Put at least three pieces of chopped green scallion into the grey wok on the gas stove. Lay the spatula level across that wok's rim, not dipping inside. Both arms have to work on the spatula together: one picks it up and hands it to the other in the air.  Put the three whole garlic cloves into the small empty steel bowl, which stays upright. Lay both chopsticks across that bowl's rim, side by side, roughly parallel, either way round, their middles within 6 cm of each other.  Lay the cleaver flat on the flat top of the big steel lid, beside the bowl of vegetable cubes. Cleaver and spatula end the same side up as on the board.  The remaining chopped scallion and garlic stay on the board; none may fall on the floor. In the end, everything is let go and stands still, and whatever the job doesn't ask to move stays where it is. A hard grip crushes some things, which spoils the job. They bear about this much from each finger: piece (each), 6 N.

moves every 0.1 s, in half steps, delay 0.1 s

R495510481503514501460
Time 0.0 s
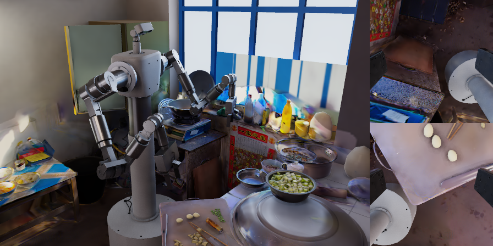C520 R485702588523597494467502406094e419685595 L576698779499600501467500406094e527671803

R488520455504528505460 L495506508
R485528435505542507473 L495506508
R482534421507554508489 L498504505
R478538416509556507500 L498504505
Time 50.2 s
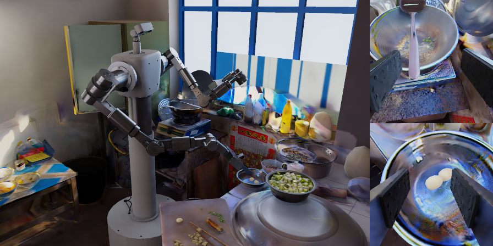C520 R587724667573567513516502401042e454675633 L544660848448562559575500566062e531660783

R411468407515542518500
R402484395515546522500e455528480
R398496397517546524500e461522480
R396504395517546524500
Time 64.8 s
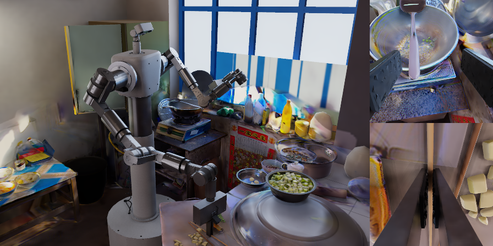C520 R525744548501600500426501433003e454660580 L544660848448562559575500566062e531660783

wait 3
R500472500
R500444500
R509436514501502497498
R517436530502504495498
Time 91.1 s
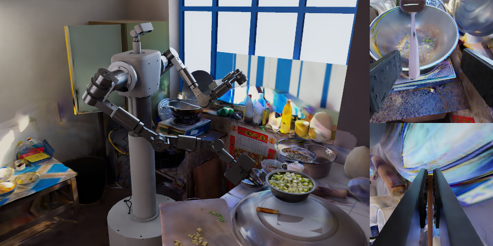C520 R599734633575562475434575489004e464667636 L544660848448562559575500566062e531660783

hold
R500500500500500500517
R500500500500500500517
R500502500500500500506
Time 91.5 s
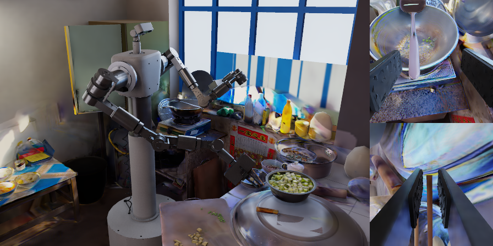C520 R599734633575562475434575489021e464667636 L544660848448562559575500566062e531660783

hold
hold
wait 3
R485486505
R471470508
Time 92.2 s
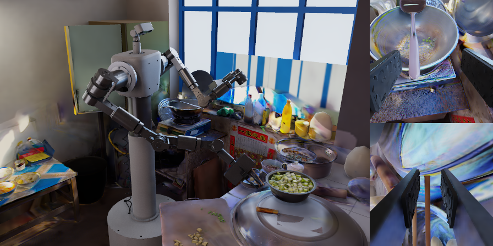C520 R598733634575562475434575488021e462669636 L544660848448562559575500566062e531660783

R460464500
R454466489
R443464467
R437462451
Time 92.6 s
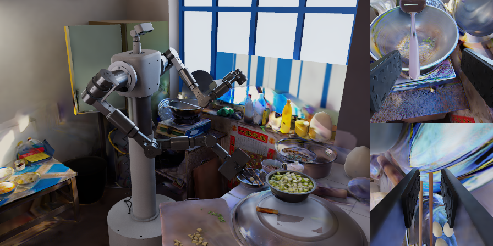C520 R588724632575562475435575488021e452677633 L544660848448562559575500566062e531660783

R436458442e445536448
R436456440e448530446
R464474464
R491496493
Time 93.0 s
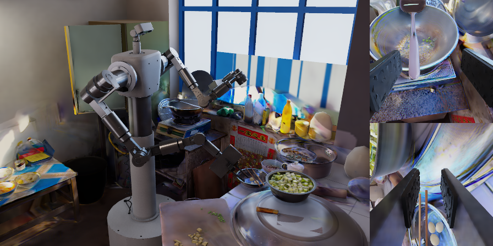C520 R576716620574562475434574489021e442683626 L544660848448562559575500566062e531660783

R500500500
hold
hold
hold
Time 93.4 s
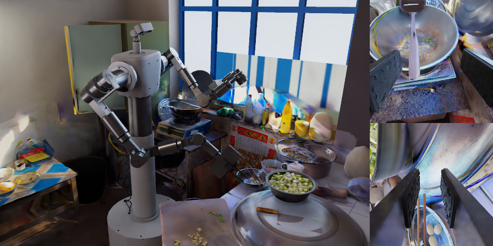C520 R576716620574562475434574489021e441683625 L544660848448562559575500566062e531660783

hold
hold
hold
hold
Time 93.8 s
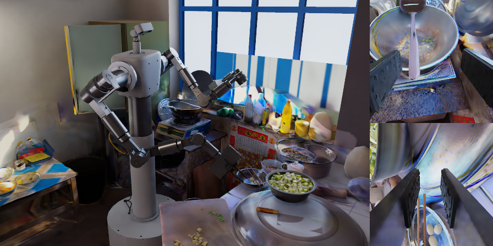C520 R576716620574562475434574489021e441683625 L544660848448562559575500566062e531660783

hold
hold
hold
hold
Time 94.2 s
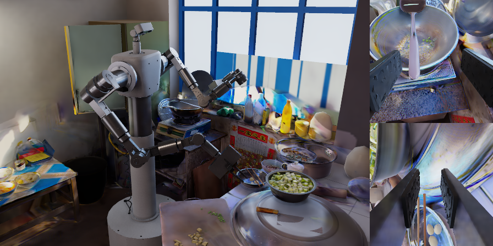C520 R576716620574562475434574489021e441683625 L544660848448562559575500566062e531660783

done
